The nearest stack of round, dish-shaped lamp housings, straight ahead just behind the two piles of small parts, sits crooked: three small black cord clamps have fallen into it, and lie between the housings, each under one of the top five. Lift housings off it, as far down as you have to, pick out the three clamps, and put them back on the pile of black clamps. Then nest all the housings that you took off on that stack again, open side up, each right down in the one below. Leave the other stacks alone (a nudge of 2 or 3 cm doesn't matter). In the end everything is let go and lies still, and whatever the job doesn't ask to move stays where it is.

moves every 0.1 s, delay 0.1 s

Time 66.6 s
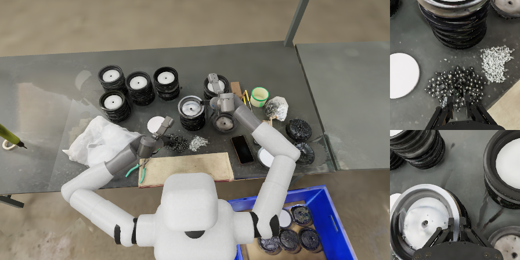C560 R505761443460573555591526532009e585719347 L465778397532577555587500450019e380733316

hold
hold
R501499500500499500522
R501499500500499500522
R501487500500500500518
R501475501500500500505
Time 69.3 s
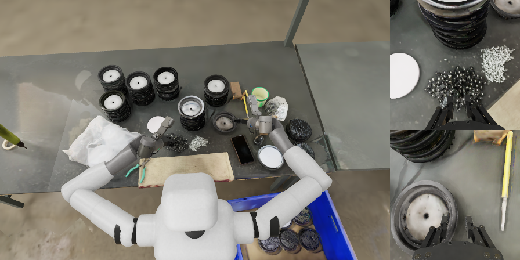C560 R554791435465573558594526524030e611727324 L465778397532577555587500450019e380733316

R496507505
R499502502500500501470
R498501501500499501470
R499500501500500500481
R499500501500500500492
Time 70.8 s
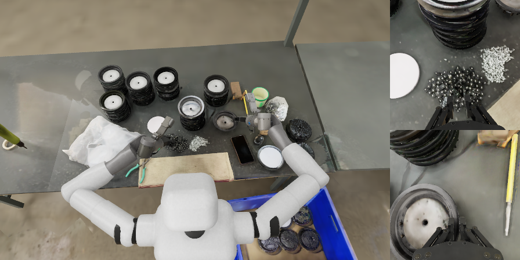C560 R553782435464575556593526524009e609724327 L465778397532577555587500450019e380733316

R487427505503498501492
R476428505503497501492
R467431505502497501492
R455441506502497501492
R448450508502497501492
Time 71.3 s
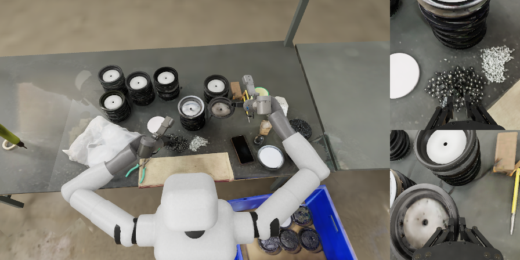C560 R542754437462574556593526527009e606717332 L465778397532577555587500450019e380733316

R437469507502496501492
R434482508502497501492
R435503506e463495523
R440516506500498501492e464501521
R464526504
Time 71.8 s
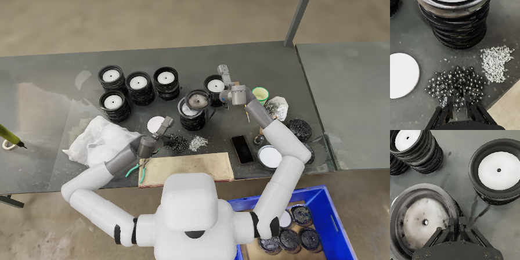C560 R512746441459573555591527532009e591712344 L465778397532577555587500450019e380733316

R483528502
R498526502
R498521500
R499511500
R499503500
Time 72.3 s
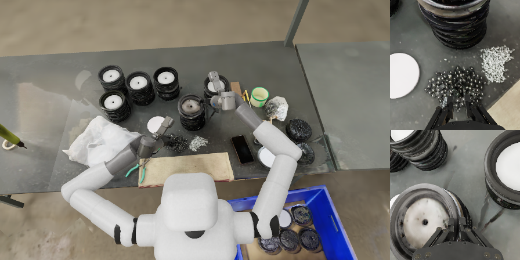C560 R505757442459573555591527533009e586716347 L465778397532577555587500450019e380733316

hold
hold
R500499500501500500522
R500499500501500500522
R502487499500500500518
R504475498
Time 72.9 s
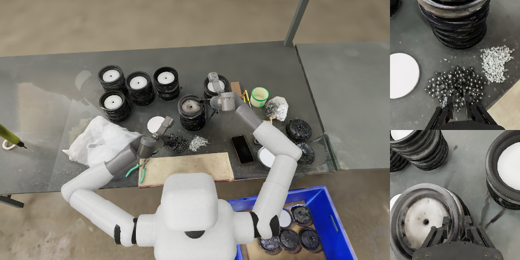C560 R504758442458573554591527533027e587716346 L465778397532577555587500450019e380733316

R517463487
R530458476
R531465477
R523473481
R512487489
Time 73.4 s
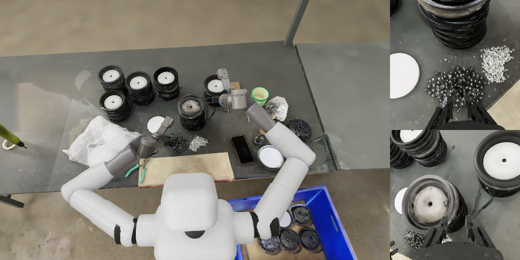C560 R514743433459573554591527532029e595711341 L465778397532577555587500450019e380733316

R504493497
R500497500
R500498500
R500497500
R500497500
R500498500
hold
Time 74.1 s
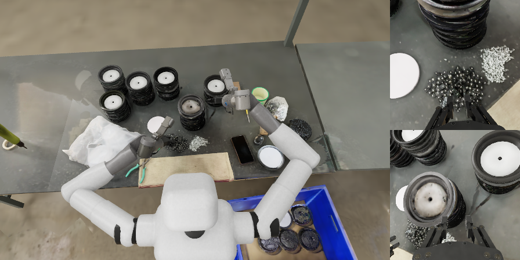C560 R516741431459573555591527533029e598710339 L465778397532577555587500450019e380733316

hold
hold
hold
hold
hold
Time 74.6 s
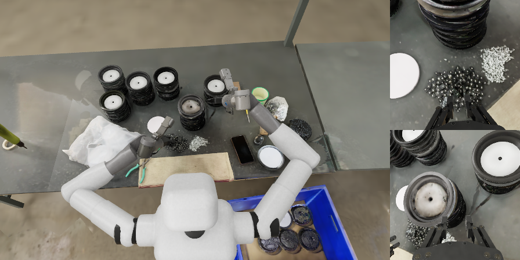C560 R516741431459573555591527533029e598710339 L465778397532577555587500450019e380733316

hold
hold
hold
hold
hold
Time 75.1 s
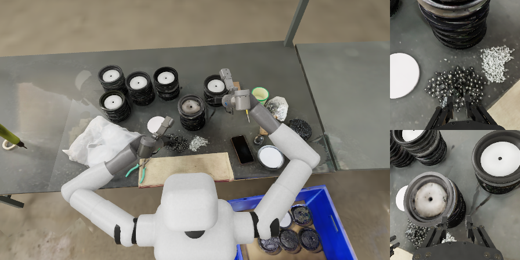C560 R516741431459573555591527533029e598710339 L465778397532577555587500450019e380733316

hold
hold
hold
hold
hold
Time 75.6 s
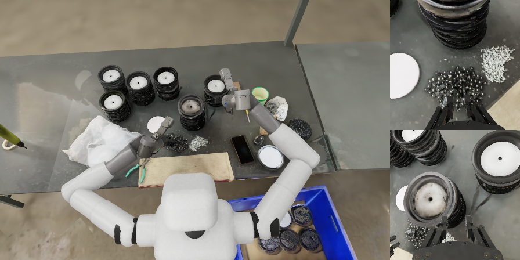C560 R516741431459573555591527533029e598710339 L465778397532577555587500450019e380733316

done
